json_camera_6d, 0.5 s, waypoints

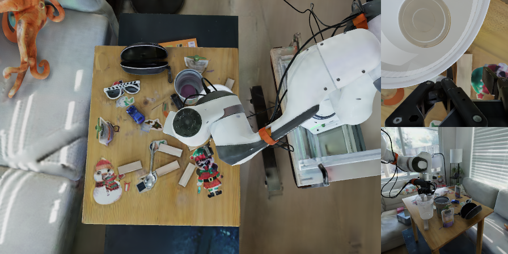R 39 36 1201, 14 13 98, 44 88 -18, 47. Camera 1235, 0 -20 -98
{"arm": {"position": [0.039, 0.036, 1.201], "rotation": [0.886, -0.459, -0.063, 0.443, 0.879, -0.177], "gripper": 0.047}}

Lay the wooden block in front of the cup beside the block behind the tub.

{"arm": {"position": [0.043, 0.042, 1.235], "rotation": [0.890, -0.453, -0.046, 0.440, 0.881, -0.173], "gripper": 0.048}}
